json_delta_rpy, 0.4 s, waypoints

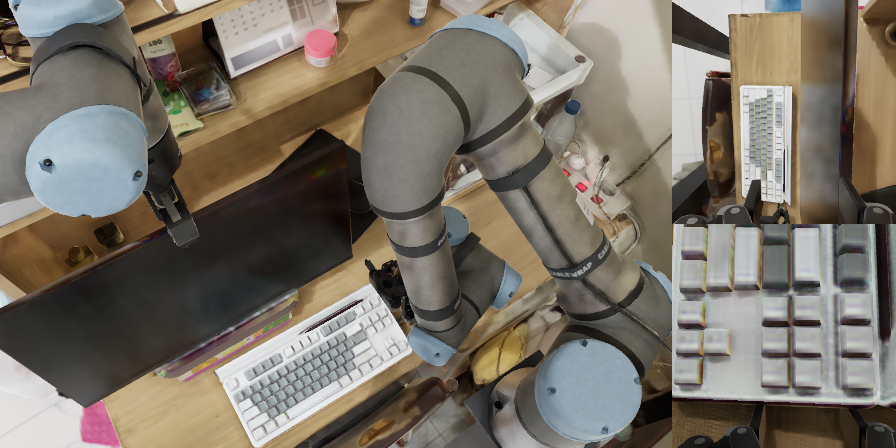R 321 -276 19, 0 24 -97, 100 1 0, 55. L 418 43 543, -7 0 -100, 100 0 -7, 56. Camera 36 52 1127, 42 -26 -87, -53 -85 0

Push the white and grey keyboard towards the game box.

{"right": {"position": {"x": -0.9, "y": 23.7, "z": -0.2}, "rotation": {"roll": -0.2, "pitch": 0.3, "yaw": -0.7}}, "left": {"position": {"x": -0.4, "y": -0.1, "z": 0.2}, "rotation": {"roll": 0.1, "pitch": 0.3, "yaw": -0.2}}}
